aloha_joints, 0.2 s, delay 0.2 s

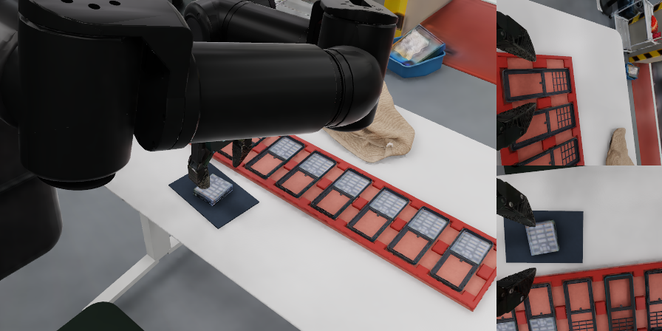R joints -79 -20 96 -104 -77 76 -11, 361 -9 39, 11 10 -99, 99 -10 10, 67. L joints -76 80 -115 -112 89 4 31, 463 376 46, 68 1 -73, -8 -99 -8, 66. Camera -182 -559 763, 55 49 -67, 67 -75 0
[-1.321, 1.398, -2.004, -1.950, 1.554, 0.069, 0.547, 0.70, -1.371, -0.355, 1.678, -1.814, -1.338, 1.329, -0.188, 0.70]

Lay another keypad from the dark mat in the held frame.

[-1.226, 1.389, -1.957, -1.932, 1.591, -0.034, 0.547, 0.71, -1.470, -0.248, 1.799, -1.761, -1.225, 1.313, 0.057, 0.70]
